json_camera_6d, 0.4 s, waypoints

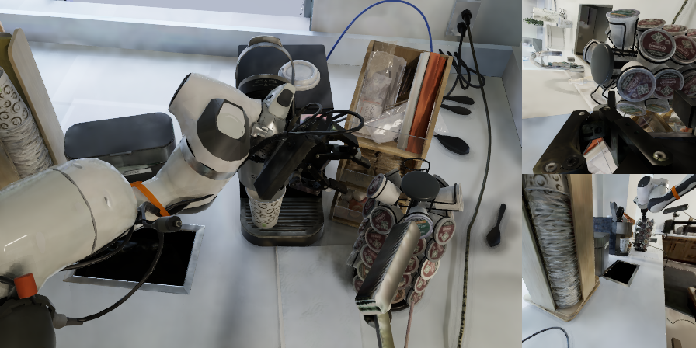R 166 4 934, 86 39 32, -50 68 53, 64. Camera 1039, 0 -67 -75
{"arm": {"position": [0.166, 0.004, 0.934], "rotation": [0.018, 0.619, -0.785, -0.502, 0.685, 0.528], "gripper": 0.064}}

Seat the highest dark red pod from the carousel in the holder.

{"arm": {"position": [0.200, 0.018, 0.947], "rotation": [0.007, 0.604, -0.797, -0.504, 0.690, 0.519], "gripper": 0.064}}
